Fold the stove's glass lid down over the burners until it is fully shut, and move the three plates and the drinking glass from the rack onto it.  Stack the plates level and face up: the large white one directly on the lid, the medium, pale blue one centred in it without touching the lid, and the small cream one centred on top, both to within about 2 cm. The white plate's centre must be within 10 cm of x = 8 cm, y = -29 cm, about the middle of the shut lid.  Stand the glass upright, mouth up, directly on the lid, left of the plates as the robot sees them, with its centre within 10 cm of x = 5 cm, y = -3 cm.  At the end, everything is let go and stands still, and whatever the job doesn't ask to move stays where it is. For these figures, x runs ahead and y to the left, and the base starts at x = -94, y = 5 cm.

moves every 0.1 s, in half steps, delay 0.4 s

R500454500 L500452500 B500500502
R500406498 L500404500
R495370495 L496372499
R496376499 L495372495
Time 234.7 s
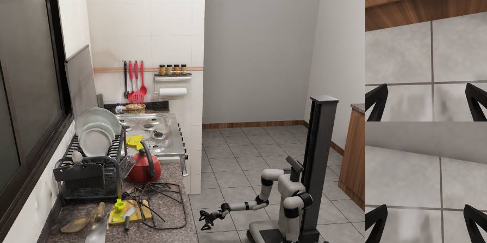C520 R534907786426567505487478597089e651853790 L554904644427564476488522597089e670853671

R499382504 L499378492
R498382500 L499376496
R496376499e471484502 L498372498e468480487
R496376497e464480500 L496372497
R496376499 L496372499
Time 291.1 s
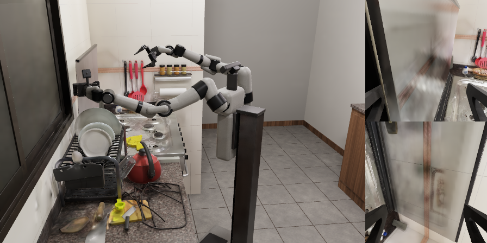C520 R433582749412547494453412494089e553595783 L365605694455495589589501545091e476628660

L521494515501508502500
L519494509502506499500 B499499494
L518492504 B499499494
L519494509500506500500
L522494514500508500500
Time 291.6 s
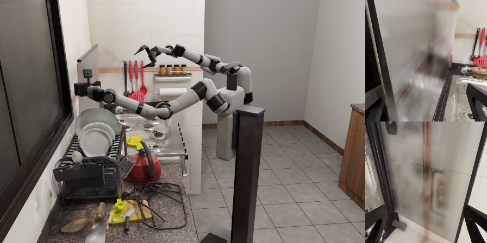C520 R433582748412547494453412494089e553595783 L367605694456495590590501544091e476631659

L522494514500508500500
L525494514500508500500
L525494514500510500500
L528494515500510500500
L528494515500510500500
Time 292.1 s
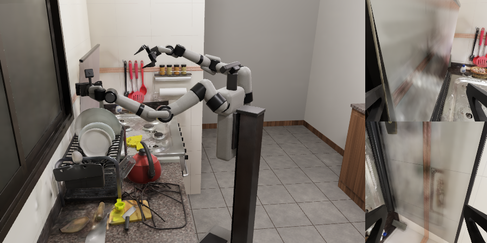C520 R433582749412547494453412494089e553595783 L369605694456496590590501544091e477635658

L529496516500510500500
L528496515500510500500
L528496515500510500500
L529496516500510500500
L531496515500510500500
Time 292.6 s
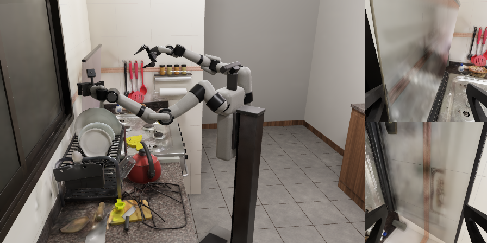C520 R433582749412547494453412494089e553595783 L372605695456497590590501544091e478638657

L532496517500510500500
L533496515499510498500
L533498515497510500500
L536498516498510501500
L536498516500510500500
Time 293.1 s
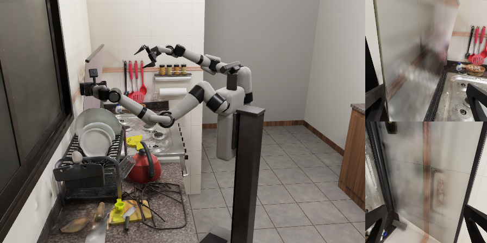C520 R433582749412547494453412494089e553595783 L375605695457497590590501543091e479641656

L536498516499512498500
L536498516499512498500
L539500516499512498500
L542500517497512500500
L543502518497512500500
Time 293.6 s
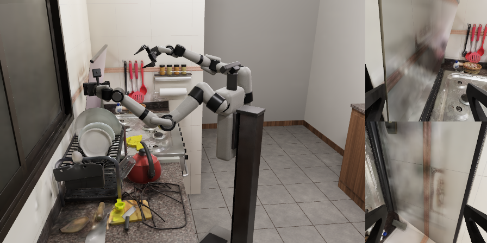C520 R433582749412547494453412494089e553595783 L380605695459499591591501541091e480645654

L545502517497512500500
L547504518499510498500
L547504518499510498500
L546506519497510500500
L545506517497508500500
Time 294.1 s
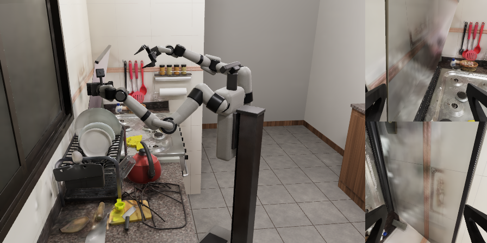C520 R433582749412547494453412494089e553595783 L385606696460501592592501540091e481649653

L546506519498508497500
L546506519498508497500
L545508517497508500500
L547508518497508500500
L547510518498508497500
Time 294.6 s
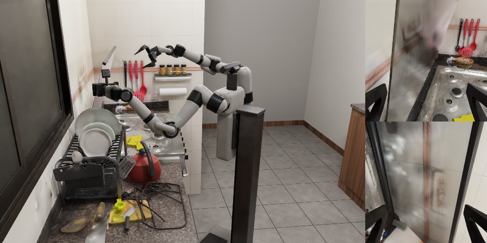C520 R433582749412547494453412494089e553595783 L392607697461503592592501539091e484654652

L547512518496508498500
L550512518496506498500
L550514518496506498500
L550514518496508498500
L549514516496508498500
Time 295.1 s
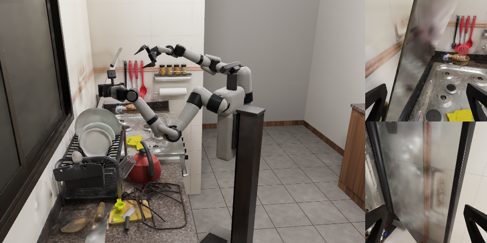C520 R433582749412547494453412494089e553595783 L400609697462505592592501538091e487659651

L536510516499506498500
L533510515499506498500
L533510515496506498500
L535512514496508498500
L525508514497508500500
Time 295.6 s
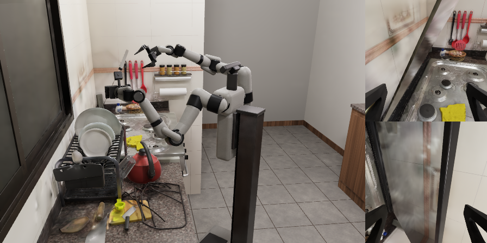C520 R433582749412547494453412494089e553595783 L408612698462508592592501538091e490664650

L525508514499506498500
L528508514498506497500
L531510515498506497500
L529510513496506498500
L527508513497506500500
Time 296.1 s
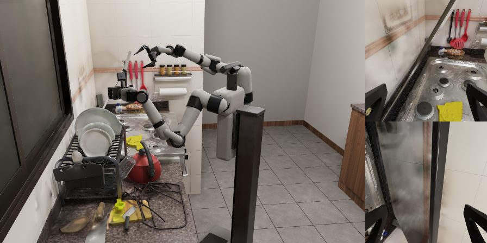C520 R433582749412547494453412494089e553595783 L411614699462509592592501538091e492667649

L519506513497506500500
L517502513499506498500
L514502512499506498500
L514502512499506498500
L514502512499506498500
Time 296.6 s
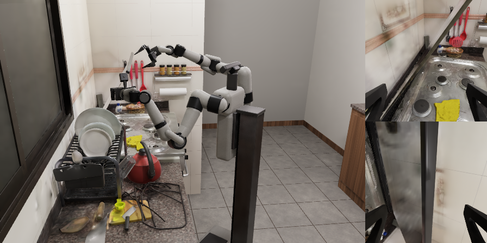C520 R433582749412547494453412494089e553595782 L414615699462510592592501538091e494668649

L514502512499506498500
L514502512499506498500
L514502512499506498500
L514502512499506498500
L514502512499506498500
L514502512499506498500
L514502512499506498500
L514502512499506498500
R479512495 L508502501499506498500
R457524492 L504500492499506498500
R442534488 L505498476497506500500
R443540482 L505496466
R447536482 L507494452
R451532484 L507490445
R461532484 L495492439496492495481
R471532487 L489492441495488494481
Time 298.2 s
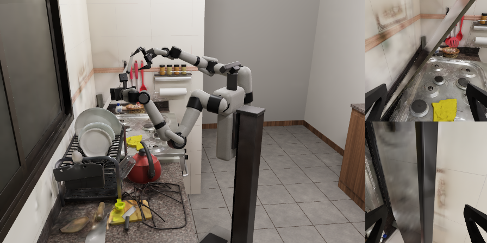C520 R425586750412547495453412495089e548597779 L415615698466509593594500535091e494668648

R483530490 L477494438495482489490
R491530494 L468494436495478486500
R504530499 L461496437494476485500
R517528500 L456492433493474488500
R528526504500500497500 L458488432493474488500
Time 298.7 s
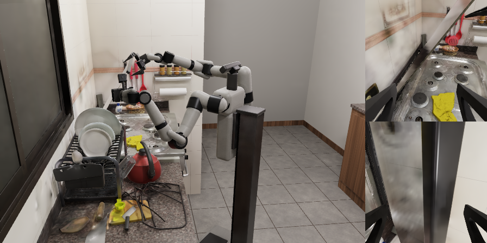C520 R416594747412547495453412495089e542600774 L416613685463512592593496538069e494664642

R532528514501502494500 L455490429493472488500
R539532513501502492500 L455490429492472486500
R545544511500500490500 L455490431492474486500
R548548512499500488500 L456488433492474486500
R550550511501500487500 L458490432492474486500
